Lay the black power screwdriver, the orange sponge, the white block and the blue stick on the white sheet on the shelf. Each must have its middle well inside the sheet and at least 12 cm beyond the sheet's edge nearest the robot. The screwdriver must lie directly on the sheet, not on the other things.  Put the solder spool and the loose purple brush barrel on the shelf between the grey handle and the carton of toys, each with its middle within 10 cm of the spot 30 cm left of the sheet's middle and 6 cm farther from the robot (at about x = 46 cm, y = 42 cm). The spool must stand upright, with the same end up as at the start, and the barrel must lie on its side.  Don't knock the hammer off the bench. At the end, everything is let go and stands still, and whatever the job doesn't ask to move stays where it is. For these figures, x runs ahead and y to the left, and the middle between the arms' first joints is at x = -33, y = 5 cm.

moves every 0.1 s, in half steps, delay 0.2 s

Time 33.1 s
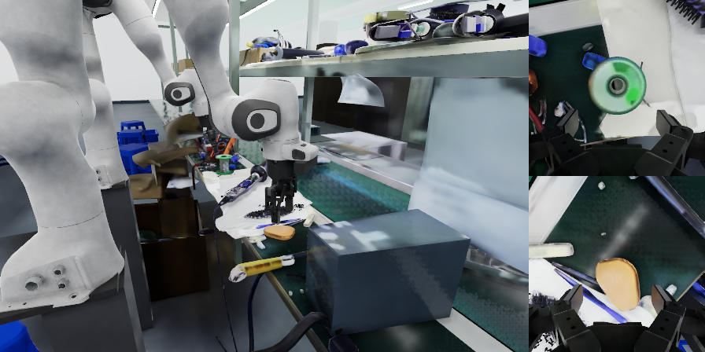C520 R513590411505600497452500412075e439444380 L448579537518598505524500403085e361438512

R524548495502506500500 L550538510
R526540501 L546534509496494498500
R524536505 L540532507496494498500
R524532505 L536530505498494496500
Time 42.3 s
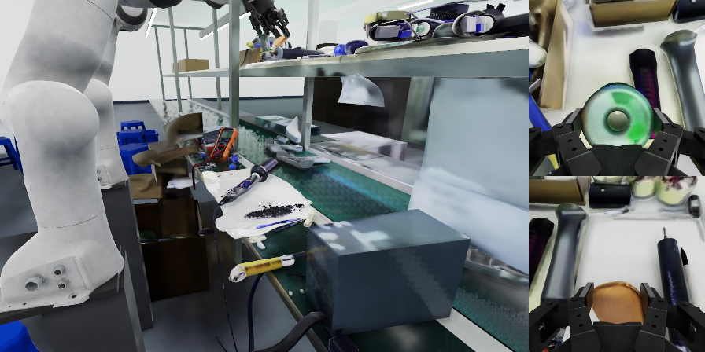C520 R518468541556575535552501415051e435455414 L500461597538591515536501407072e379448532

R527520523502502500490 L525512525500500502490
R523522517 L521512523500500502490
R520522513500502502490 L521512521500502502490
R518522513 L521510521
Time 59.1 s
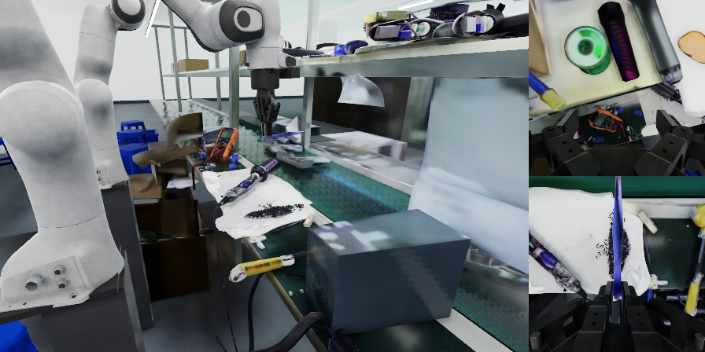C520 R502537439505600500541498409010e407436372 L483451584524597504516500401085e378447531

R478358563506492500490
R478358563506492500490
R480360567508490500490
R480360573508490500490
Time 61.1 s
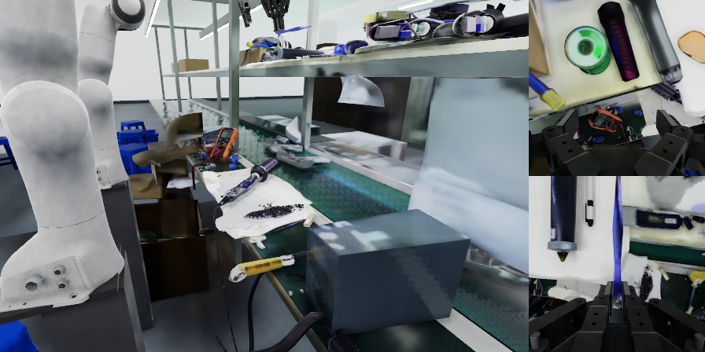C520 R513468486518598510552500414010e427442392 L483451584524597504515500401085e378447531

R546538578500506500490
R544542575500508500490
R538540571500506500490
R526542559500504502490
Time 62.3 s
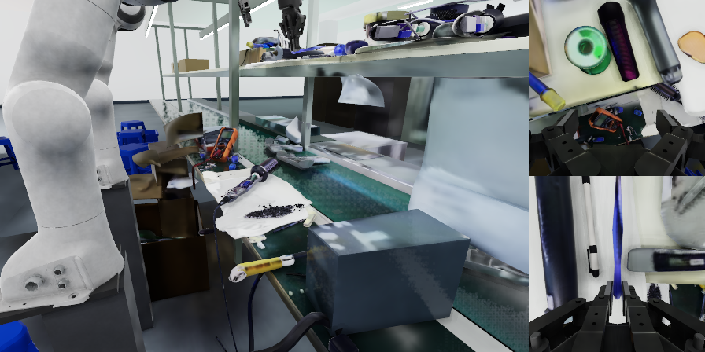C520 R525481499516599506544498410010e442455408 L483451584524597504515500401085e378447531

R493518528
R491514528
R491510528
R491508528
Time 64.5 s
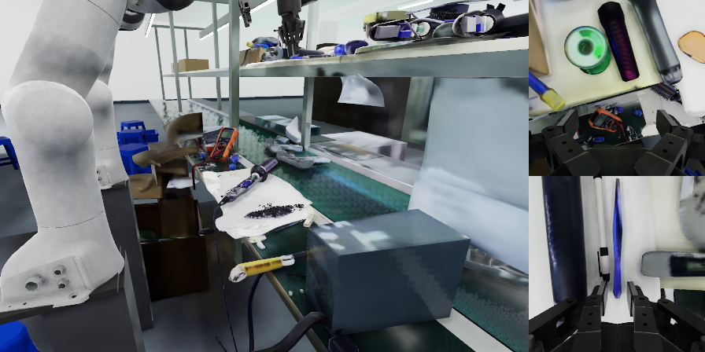C520 R524484502514599506545499411022e443457410 L483451584524597504515500401085e378447531

R470418445508492494500
R460430423506488498500
R457456409504486502500
R469490399500484504500
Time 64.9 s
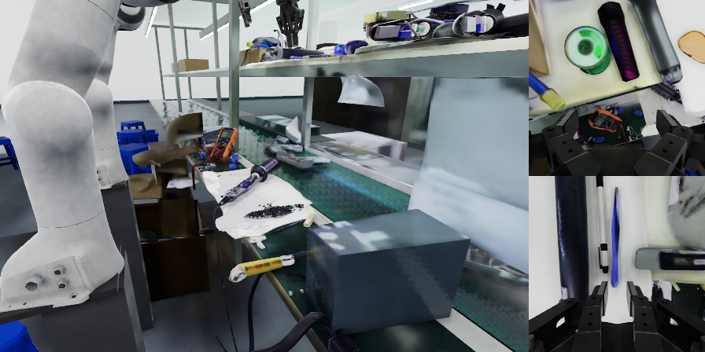C520 R523475499516598510548501412022e441454407 L483451584524597504515500401085e378447531

R477514395498484506500
R487530396498484506500
R491530420498488504500
R494544428500488502500
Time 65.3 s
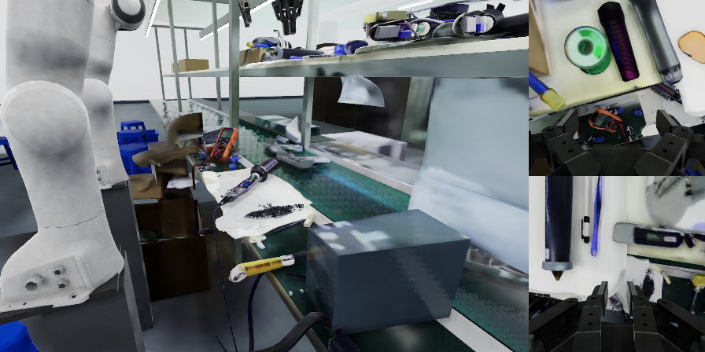C520 R519470485511599511555503416022e435446397 L483451584524597504515500401085e378447531

R496558432500486500500
R496570428500484498500
R496558442500490498500
R490564446500490498500
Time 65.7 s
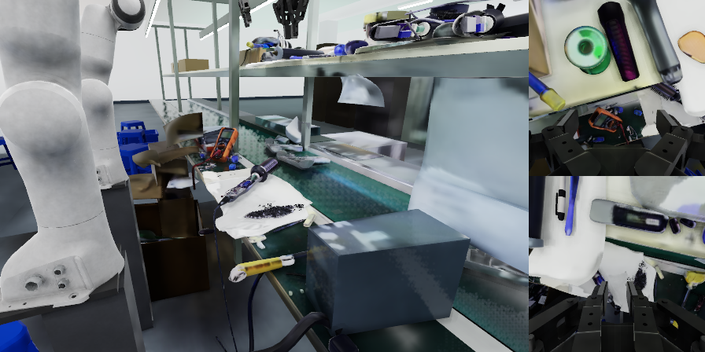C520 R520475475508599510560504420022e430442390 L483451584524597504515500401085e378447531

R486572452500490496500
R482584449500488496500
R483568459500490496500
R481572459500490496500
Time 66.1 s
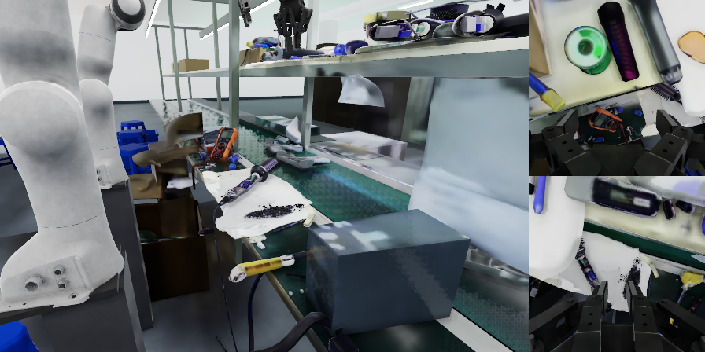C520 R520484467506599510565503424022e426440385 L483451584524597504515500401085e378447531

R479576461502490496500
R477586457502490496500
R479574463502492496500
R477578463502492494500
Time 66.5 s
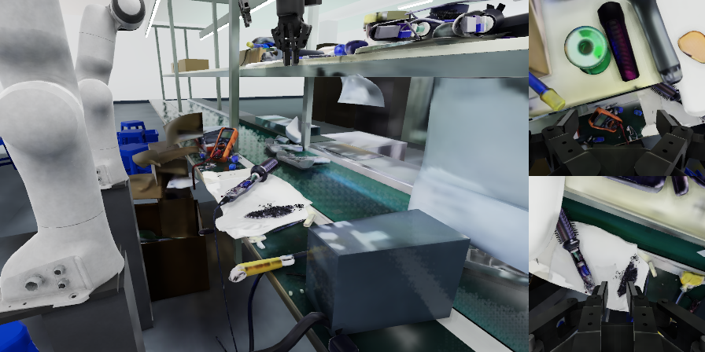C520 R519494462505599509569503428022e422438382 L483451584524597504515500401085e378447531

R475580463502490494500
R471590461502490494500
R475574467502492496500
R475576467502492496512
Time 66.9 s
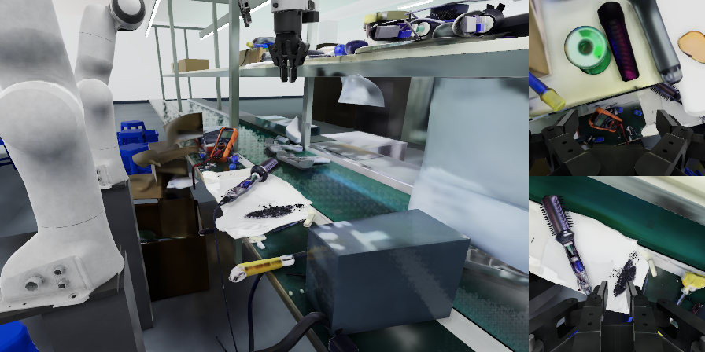C520 R517506458505600509572503431022e418437380 L483451584524597504515500401085e378447531

R475580467502490494512
R475588465502488494509
R477574469502492494500
R477576469502492494500
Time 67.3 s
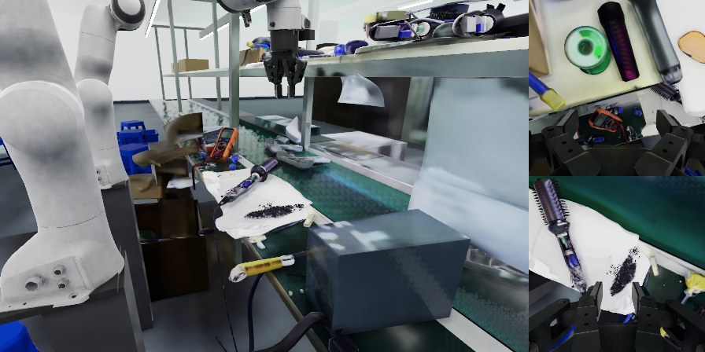C520 R514517454504600508576502435034e416437378 L483451584524597504515500401085e378447531

R477578467502490494500
R475588465502488494500
R477574469502492494500
R477576469504492496500
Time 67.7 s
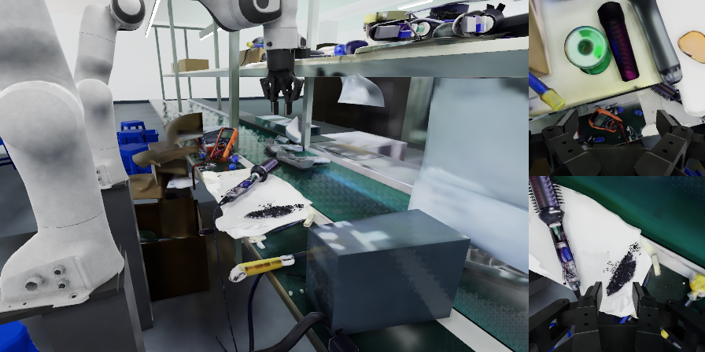C520 R512528450504600508579502438034e415437377 L483451584524597504515500401085e378447531

R479578471504490494500
R479586467504488494500
R481572473502492494500
R483578473502492496500
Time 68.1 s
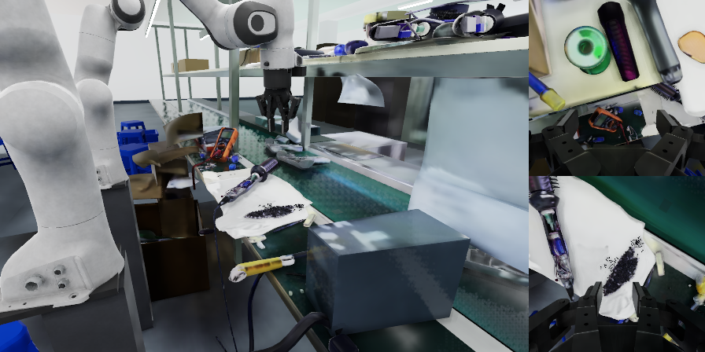C520 R510540447504600508581502442034e415437377 L483451584524597504515500401085e378447531

R487582474502490496500
R489594472502488496500
R491580476502490496500
R495584476502490496500
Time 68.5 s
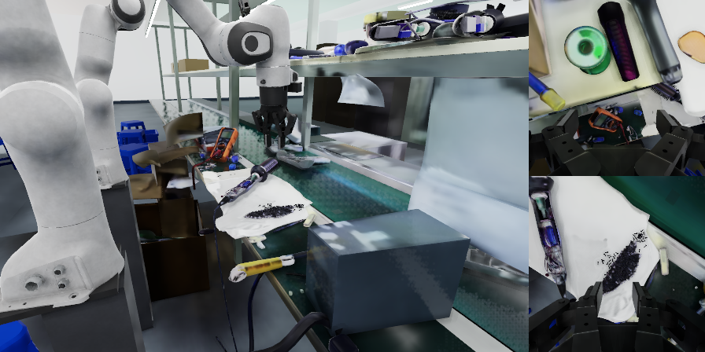C520 R507550443504600509584502446034e416437377 L483451584524597504515500401085e378447531

R497586474502490494500
R499596470502490494500
R499582474502492496500
R509582472502490496500
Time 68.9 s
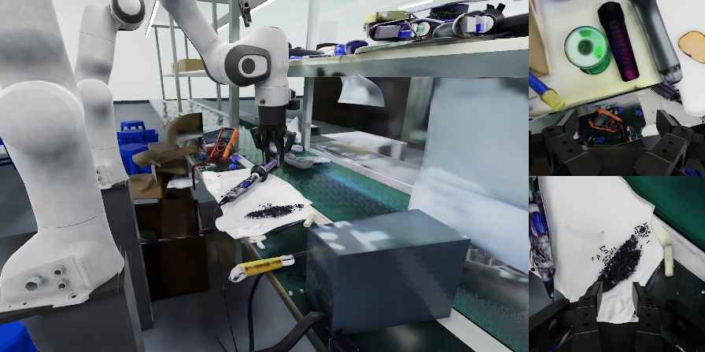C520 R507562439504600509586501450034e420438379 L483451584524597504515500401085e378447531

R521580471504490496500
R529586467504488494500
R525572471502492494500
R543558471502494494500
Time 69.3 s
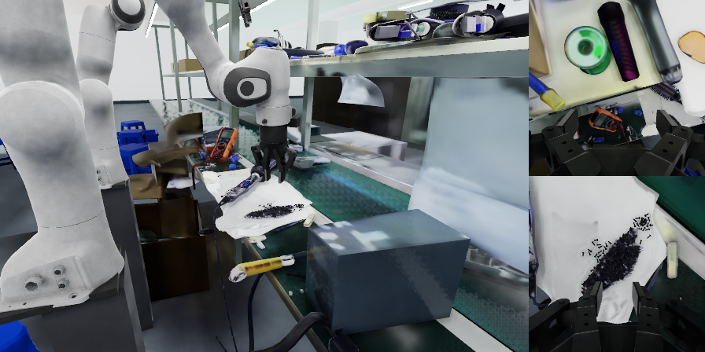C520 R508573435504599510589502454034e426439382 L483451584524597504515500401085e378447531

R561544474504494494500
R577532476506494494500
R573526482504496494500
R568528488504498494500
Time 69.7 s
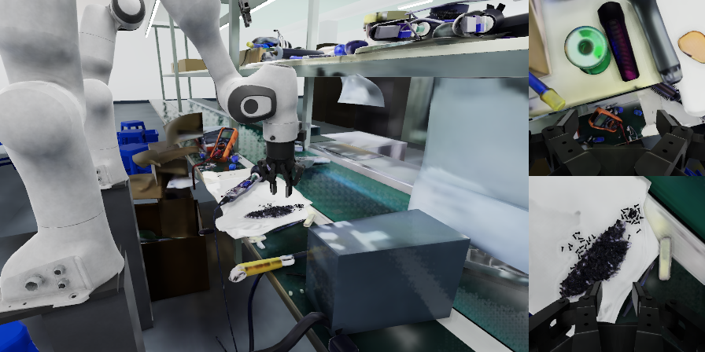C520 R514581429504599512590501456034e434442384 L483451584524597504515500401085e378447531

R556530498
R550528502
R542526503
R538524503
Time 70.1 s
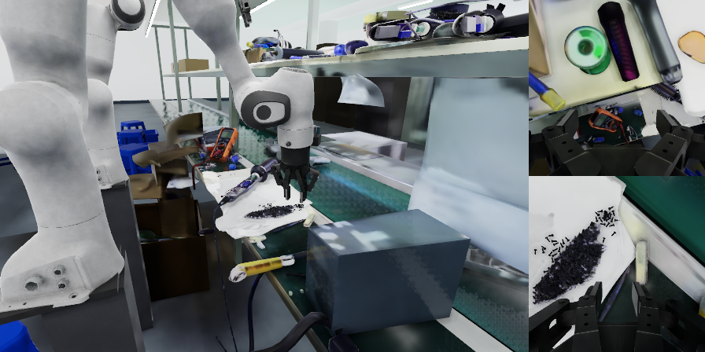C520 R523583426505599513590501457034e440445385 L483451584524597504515500401085e378447531

R532520503
R528518503
R526518503502500496500
R524518503
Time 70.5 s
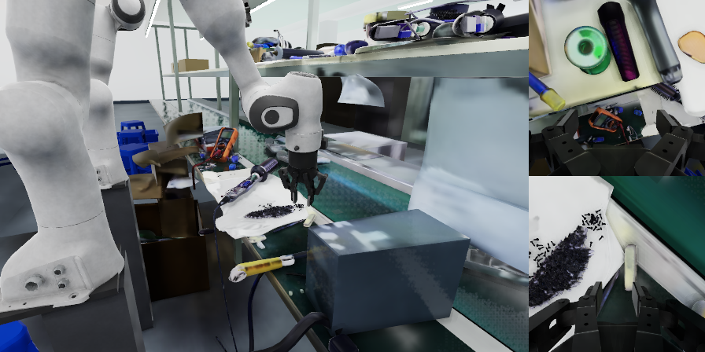C520 R527585426505599514590501457034e444447386 L483451584524597504515500401085e378447531

R522516503
R518514503
R512512504
R508510504
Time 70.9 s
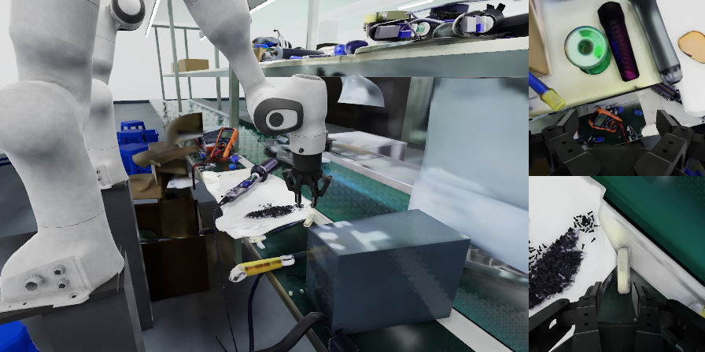C520 R530587425505599514590501456034e446448387 L483451584524597504515500401085e378447531

R506508506
R506508506
R506508506
R504508506
R502506504
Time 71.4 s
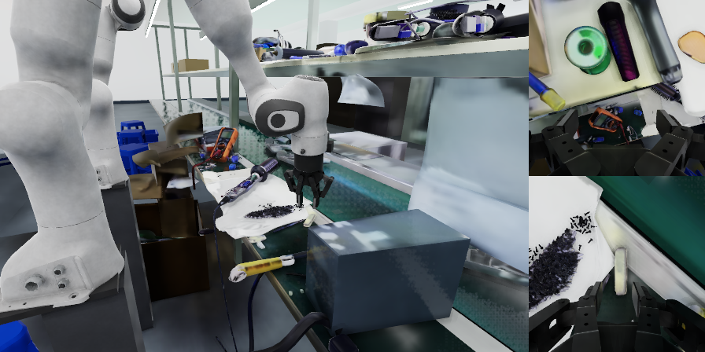C520 R531587425506599514590501457034e447449387 L483451584524597504515500401085e378447531

hold
hold
hold
hold
